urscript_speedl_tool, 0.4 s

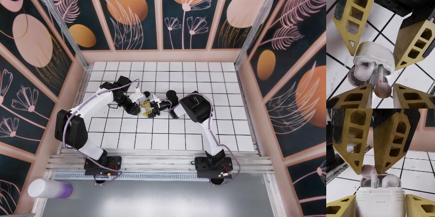R -134 846 470, -97 1 -26, -26 3 96, 45. L -164 818 450, 44 90 -1, 57 -29 -77, 15. Camera 947, -2 87 49, 100 2 0

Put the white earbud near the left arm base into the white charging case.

speedl(in_tool([0.000, -0.001, 0.001, 0.00, 0.00, 0.00]), a=5) # right
rq_move(170) # right
speedl(in_tool([0.000, 0.000, 0.003, 0.00, -0.01, 0.00]), a=5) # left
rq_move(218) # left
